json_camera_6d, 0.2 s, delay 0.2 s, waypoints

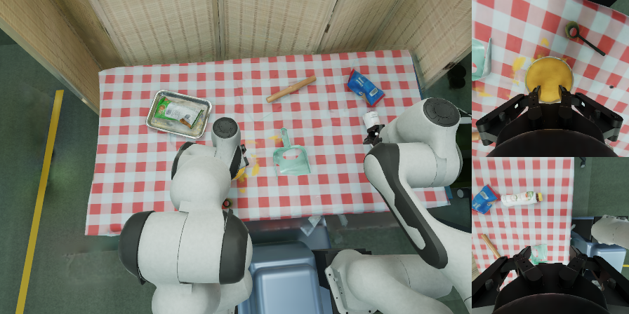R 398 1 909, -1 27 96, 6 96 -27, 85. L -28 12 1149, 0 29 96, -92 37 -11, 40. Camera 1175, 0 -29 -96
{"right": {"position": [0.398, 0.001, 0.909], "rotation": [0.998, -0.054, 0.023, 0.058, 0.960, -0.274], "gripper": 0.085}, "left": {"position": [-0.028, 0.012, 1.149], "rotation": [0.383, 0.885, -0.264, -0.924, 0.368, -0.107], "gripper": 0.040}}

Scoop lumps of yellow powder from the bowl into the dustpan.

{"right": {"position": [0.398, 0.002, 0.909], "rotation": [0.998, -0.054, 0.023, 0.058, 0.960, -0.274], "gripper": 0.085}, "left": {"position": [-0.028, 0.018, 1.166], "rotation": [0.383, 0.888, -0.255, -0.924, 0.366, -0.115], "gripper": 0.041}}
